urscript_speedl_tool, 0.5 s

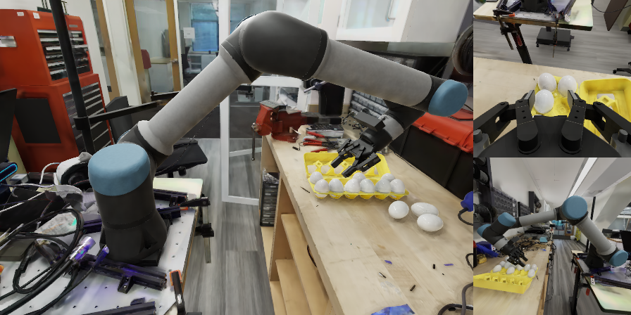R 331 358 672, -69 71 -14, -20 0 98, 53. Camera 455, 1 44 90, 100 -2 0

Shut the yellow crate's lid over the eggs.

speedl(in_tool([0.014, 0.175, -0.109, 0.78, -0.08, -0.83]), a=5)
rq_move(96)
